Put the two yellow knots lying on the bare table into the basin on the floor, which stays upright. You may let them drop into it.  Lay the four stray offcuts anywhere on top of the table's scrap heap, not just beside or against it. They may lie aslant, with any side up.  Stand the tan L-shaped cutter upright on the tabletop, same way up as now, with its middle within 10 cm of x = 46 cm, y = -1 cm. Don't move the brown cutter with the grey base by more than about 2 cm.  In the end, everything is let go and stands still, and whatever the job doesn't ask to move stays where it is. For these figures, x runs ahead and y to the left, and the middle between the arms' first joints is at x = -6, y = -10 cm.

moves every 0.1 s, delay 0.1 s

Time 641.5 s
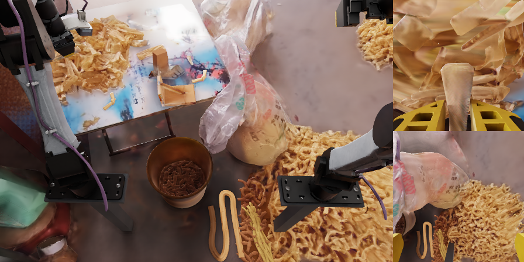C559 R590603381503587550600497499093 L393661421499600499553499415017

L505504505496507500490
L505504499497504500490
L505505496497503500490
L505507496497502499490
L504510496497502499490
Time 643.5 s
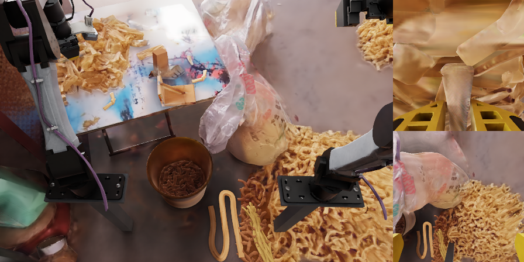C559 R590603381503587550600497499093 L394667422500600495548496412021

L499500500500500500540
L499500500500500500512
L499500500500500500506
hold
hold
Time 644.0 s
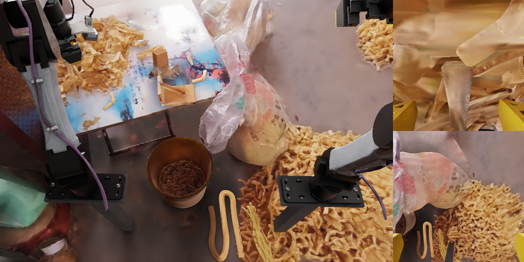C559 R590603381503587550600497499093 L394667422500600495548496412066

hold
L502485501503500500500
L505471502505500500500
L520456507509502497500
L536442513512503495500
L548442516514504493500
L555447516514503491500
L554455512512501490500
L536464508509499492500
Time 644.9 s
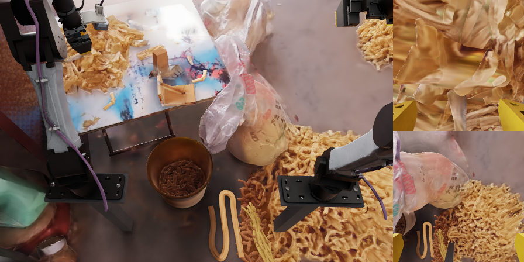C559 R590603381503587550600497499093 L408659427505600503541501409066

L535470510509498492500
L538472513510499491500
L545475516511499490500
L538475516511499491500
L539479518511499491500
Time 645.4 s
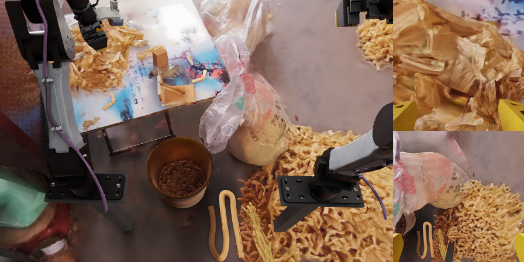C559 R590603381503587550600497499093 L422658430511599506538501408066

L539483519511499490500
L544487521511500490500
L536488517509499491500
L539494516507500491500
L539500516505500490500
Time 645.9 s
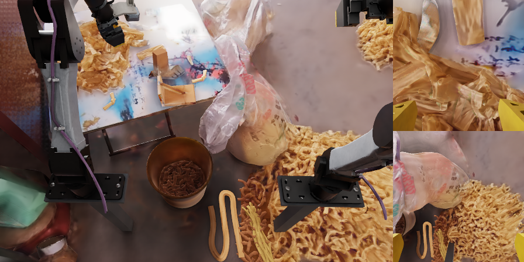C559 R590603381503587550600497499093 L434657434518598512536505407066

L543506519505500489500
L536505517504500490500
L537505519505500490500
L539502521506500490500
L541503524506500490500
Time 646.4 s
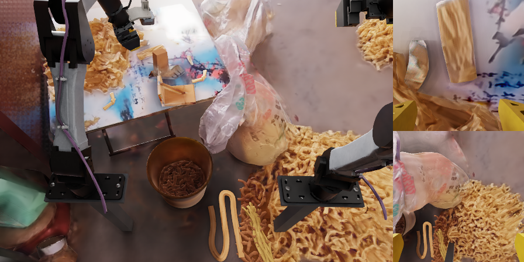C559 R590603381503587550600497499093 L446664437524596511533503406066

L536501520505500491500
L531503517504500492500
L524502514503499492500
L521501515503499493500
L520501514503499493500
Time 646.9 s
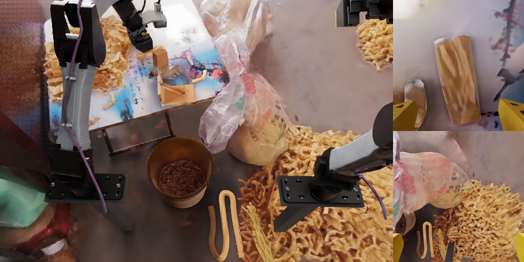C559 R590603381503587550600497499093 L454671440528595510531501405066

L519499512503499493500
L518497510503499493500
L517495510504499494500
L517494511504499494500
L517495511504499494500
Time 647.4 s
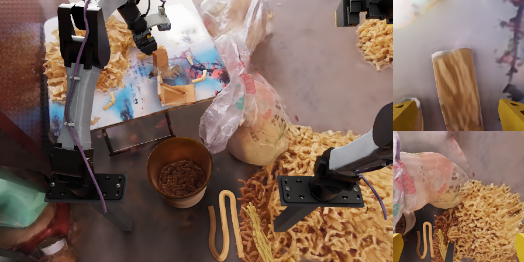C559 R590603381503587550600497499093 L457674441529595510531500405066

L517497511503500494500
L514495510503499494500
L512492509503499494500
L511489507503499494500
L511489507503499494500
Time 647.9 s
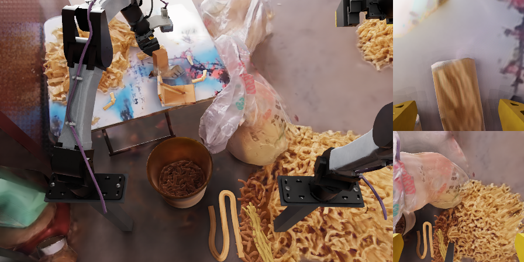C559 R590603381503587550600497499093 L459676442530595509530500405066

L510489508503499495500
L510489508503499495500
L509490507503499496500
L507495503501499497500
L504498501
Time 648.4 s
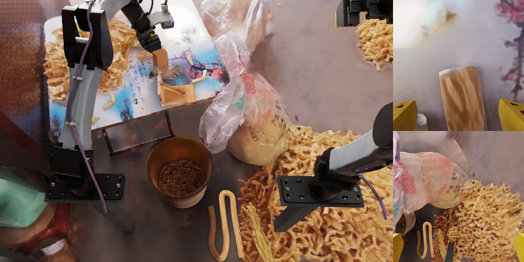C559 R590603381503587550600497499093 L461674444533594512531501405066

L502498501
hold
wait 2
L499505500500502501500
L499510499499504501500
L499513498498505501500
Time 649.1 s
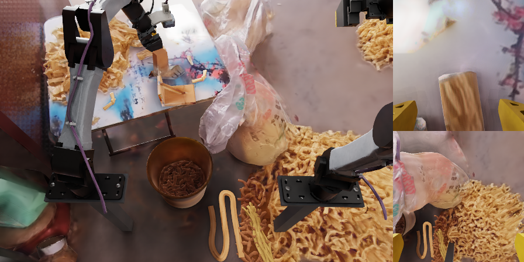C559 R590603381503587550600497499093 L462674444534593512531501405066

L499514496497506501500
L498512495497506501500
L498510494498505501500
L497509492497504501500
L497511491497503501500
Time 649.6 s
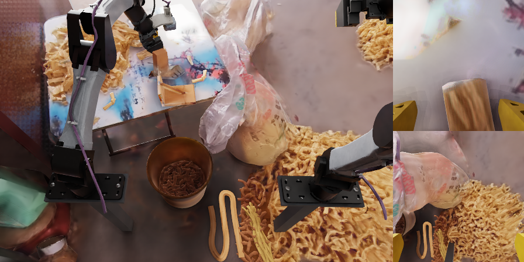C559 R590603381503587550600497499093 L462677446535593512528502404066

L497511491497503501500
L497511491497503501500
L497507493498503501500
L497506494498502501500
L497506493498502501500
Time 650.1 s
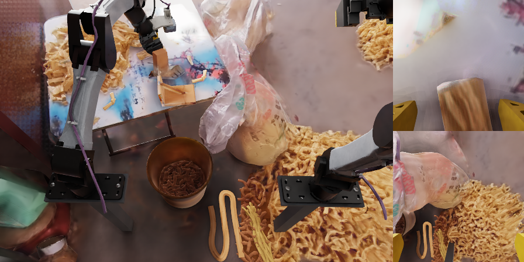C559 R590603381503587550600497499093 L462678445534593510528500404066

L497505493498502501500
L497504494
L497503495
L497503495
L497503495
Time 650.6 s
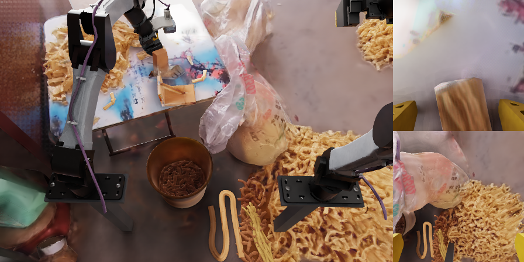C559 R590603381503587550600497499093 L462679445535593510527500404066

L497503495498501502460
L497503495498501502460
L496503496498500502460
L497503496498500502462
L497503496498500502462
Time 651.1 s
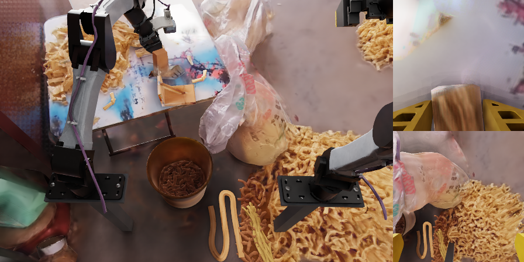C559 R590603381503587550600497499093 L463679445536593510526500403038

L497503496498500502462
L497489496501499501490
L497476497505499500490
L494458498507497501490
L493439505510495501490
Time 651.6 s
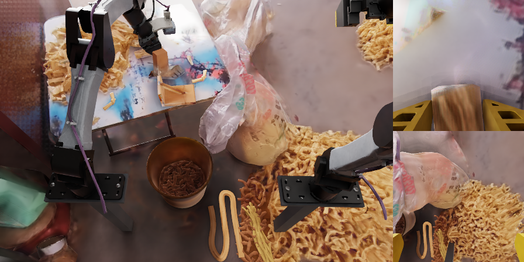C559 R590603381503587550600497499093 L461679441534594508526499403038

L484424507511492503490
L487430506510492501490
L479425503509490503490
L468437499507489504490
L458447493505488506490
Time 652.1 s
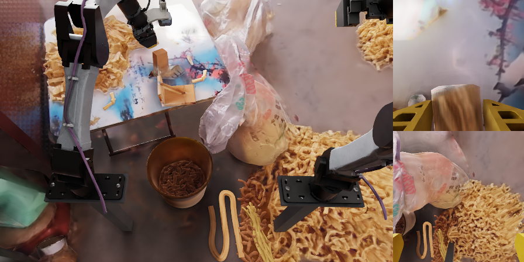C559 R590603381503587550600497499093 L457665440528595513530504405038

L455456490504488506490
L454469486501488507490
L456480486499489507490
L459486486498490507490
L462492490497491507490
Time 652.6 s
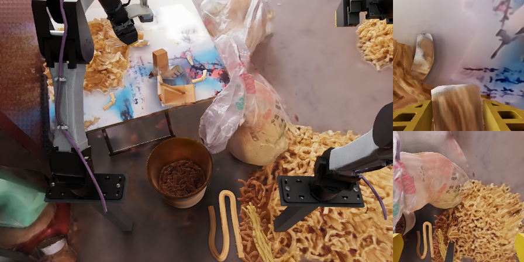C559 R590603381503587550600497499093 L439662434517598510540503408038

L467492495498492506490
L472493498498493505490
L477496499498494505490
L482497501498495504490
L489501504500496502490
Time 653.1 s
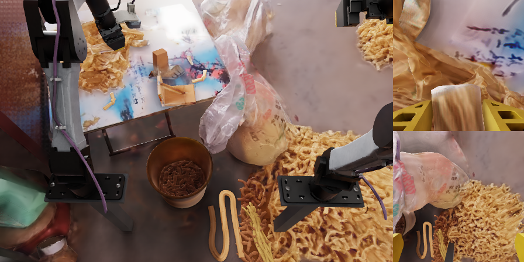C559 R590603381503587550600497499093 L429664431509599505545500411038

L493504505501497501490
L495505505501497500490
L496507505501497500490
L496508507502497500490
L496510507502497500490
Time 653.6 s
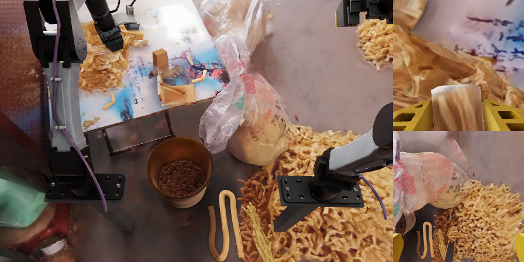C559 R590603381503587550600497499093 L429665430508600503546499411038

L496510509503497500490
L496507510504497500490
L496504511504497500490
L496501511504497500490
L496499511504497500490
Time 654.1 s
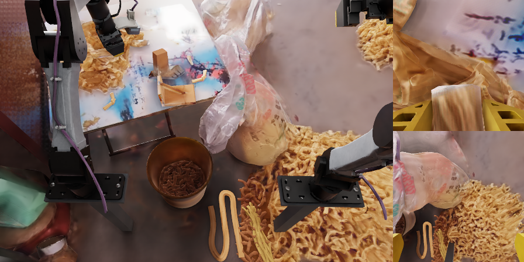C559 R590603381503587550600497499093 L429668430508600502546498411038

L496499511504497500490
L497499511504497500490
L497499510504498500490
L498498508503498500490
L499497506503498500490
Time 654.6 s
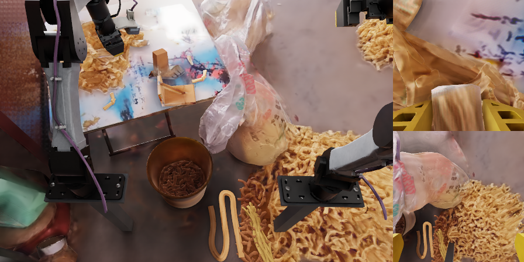C559 R590603381503587550600497499093 L428669431508600503547499412038

L500496504
L500496503
L500497502
L500497501
L500498500
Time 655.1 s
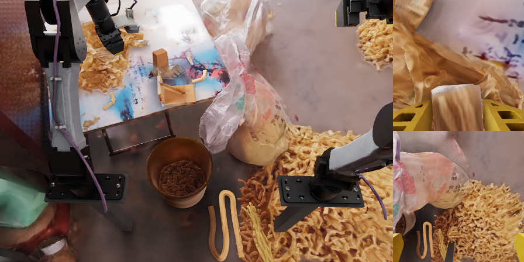C559 R590603381503587550600497499093 L428669432508600505548501412038

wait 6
L500499499500500500520
L500499499500500500520
L500499499500500500519
hold
hold
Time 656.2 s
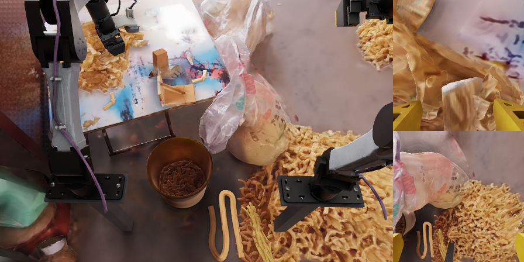C559 R590603381503587550600497499093 L428669433508600505548501412057

hold
L502487501502501500500
L503475502504502500500
L512465509508508500500
L521457517512513500500
L531464522514517501500
L539477523513519501500
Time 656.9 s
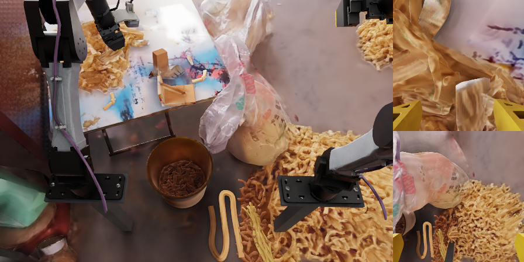C559 R590603381503587550600497499093 L430662438508599514543509410057

L535488518510517502500
L533499523510517502500
L528509526510516503500
L527517527508515503500
L520520521505512503500
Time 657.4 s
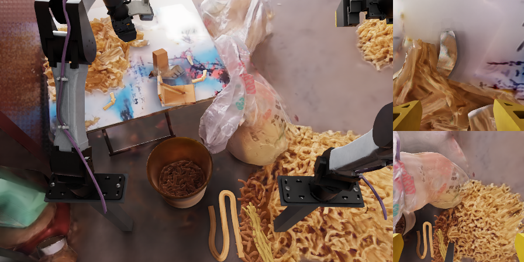C559 R590603381503587550600497499093 L442660443510597523526520405057

L518522517503510502500
L515520514503509502500
L515518515503509502500
L515518514503509502500
L515517513502508502500
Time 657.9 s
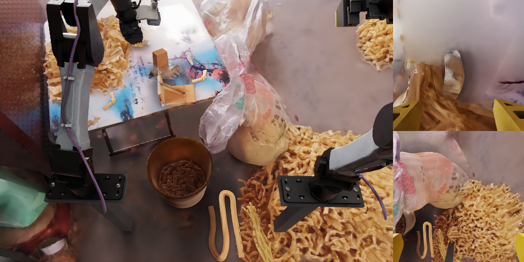C559 R590603381503587550600497499093 L445666447510597524518522404057

L514516510502507502500
L513515510502506502500
L512515508501506502500
L512516509501506501500
L511515508501506501500
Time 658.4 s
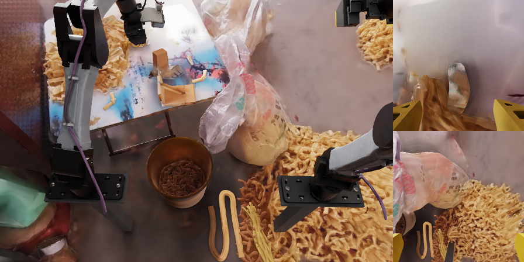C559 R590603381503587550600497499093 L448669449509596525514523404057

L509513505501505501500
L509510505501505501500
L509509504501504501500
L509510503500504501500
L508510503500504501500
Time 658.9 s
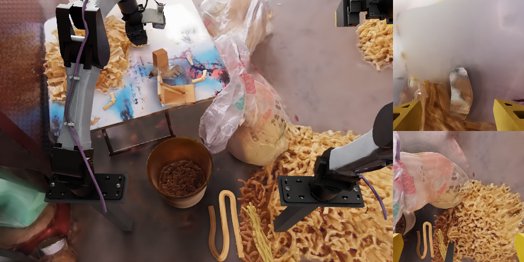C559 R590603381503587550600497499093 L448670450509596525512524404057

L507509503500503500500
L504506502
L501501502
L500498503
L500498502
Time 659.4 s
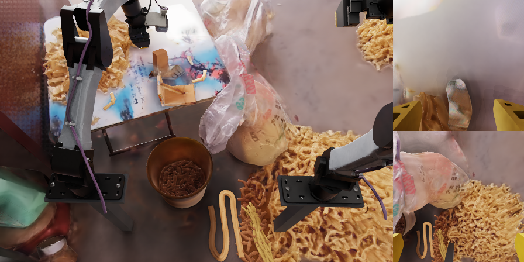C559 R590603381503587550600497499093 L450672450509597524509523403057

hold
L499501499
L500501498
L499501498
L499501498
L500501499
L500502498
L500501498
L500501498
L500501498
L501501498
L500501498
L500501498
hold
L501501498
L500504499497497497481
L499507501496493493481
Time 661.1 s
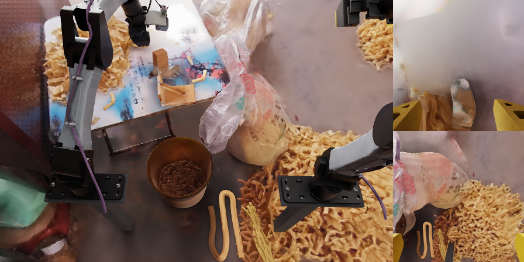C559 R590603381503587550600497499093 L450672451510596525509524403053

L500509502495490491490
L498509502493487489500
L496506501495489492500
L497505500496493494500
L498504497497496497500
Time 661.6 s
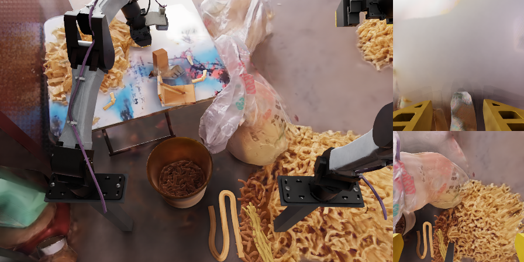C559 R590603381503587550600497499093 L451676453516596522520519404039

L500505497498497498500
L499508497498497498500
L499509497498498499500
L499503502
L499502503
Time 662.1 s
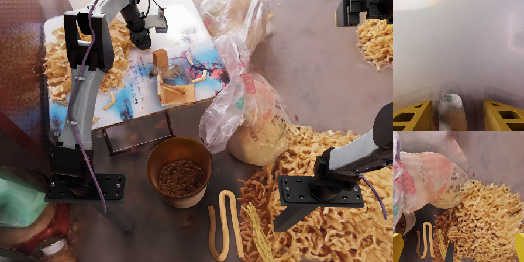C559 R590603381503587550600497499093 L451679451517597519521515403039

L499502503
L499502503
L499502503
L499502503
L499502503
L499502503
L500502503
L500502503501498499461
L499502503501498499461
L499500503501498499484
L499500502501499499486
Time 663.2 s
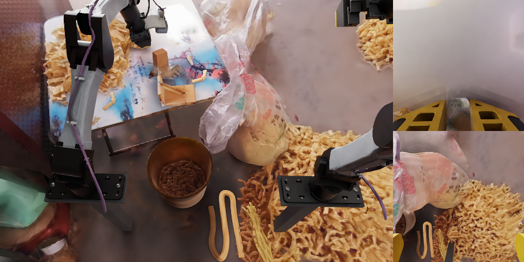C559 R590603381503587550600497499093 L451679451517597519522515404015

L499500502501499500486
L499500502501499500486
L499500502
L499500502
L499500502
L499500502
L499500502
L499500502
L499500502
L499500502
L504492495
L510484488
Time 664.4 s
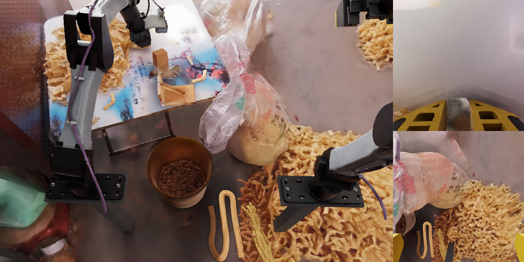C559 R590603381503587550600497499093 L451679451518596519523515404014

L509468489504499499490
L507452492507499499490
L504434498509495498490
L501419504512492498490
L500428506511492498490
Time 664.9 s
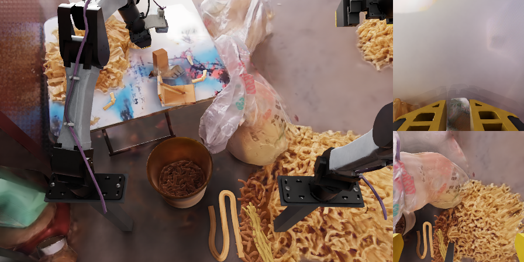C559 R590603381503587550600497499093 L452672448518596522526517405014

L492433505510486498490
L483440503507480498490
L473446502506475497490
L465448503506472497490
L456453505506469497490
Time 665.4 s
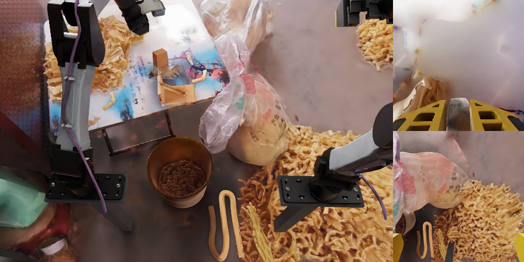C559 R590603381503587550600497499093 L449660450517594530546520413014

L453460503505469497490
L454473502503469497490
L457481502503469497490
L466489504503473498490
L475491506505477499490
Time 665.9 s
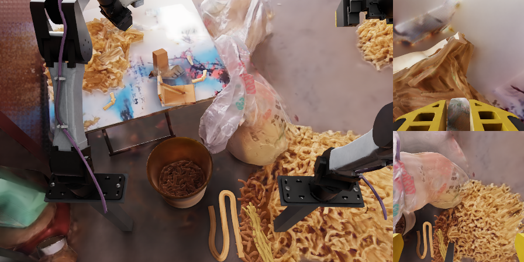C559 R590603381503587550600497499093 L433661449510595531574513435014

L482488509506482499490
L486486509507486500490
L488483510508490501490
L490486509507493502490
L491485509507495502490
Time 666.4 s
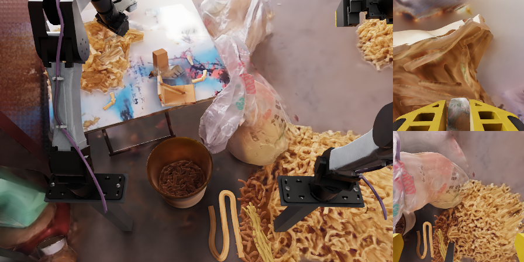C559 R590603381503587550600497499093 L430666449508595530583510445014

L492484510508496502490
L492486508507497503490
L492487507507497503490
L492484509507498503490
L492482508507498503490
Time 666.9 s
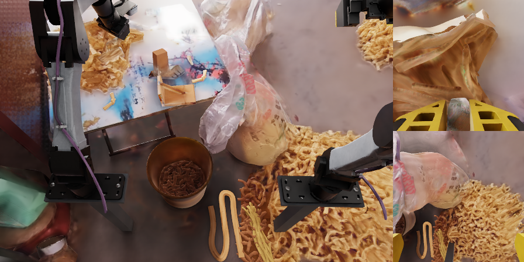C559 R590603381503587550600497499093 L430669449508595531584510447014

L492481508507498503490
L492481508507498503490
L492480508507498503490
L493480508507498503490
L492480508506498503490
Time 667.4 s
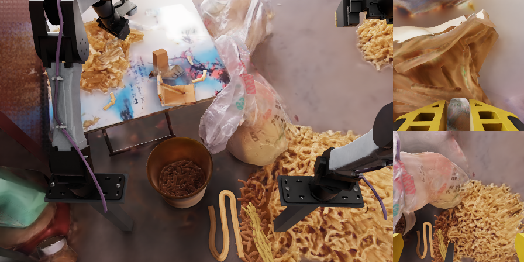C559 R590603381503587550600497499093 L430669449508595531584511447014

L493481508506498503490
L493482507506498502490
L494483507505499502490
L497486504504499501490
L501493501
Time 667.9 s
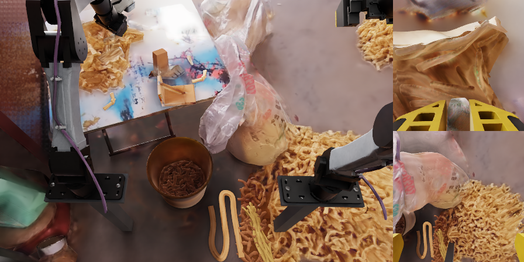C559 R590603381503587550600497499093 L427665452504593537585516450014

L504498500
L504501499
L504501499
L504501499
L503501499
L502501499
L501501499
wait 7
L501501499499500499524
L501501499499500499524
L501502499499500499519
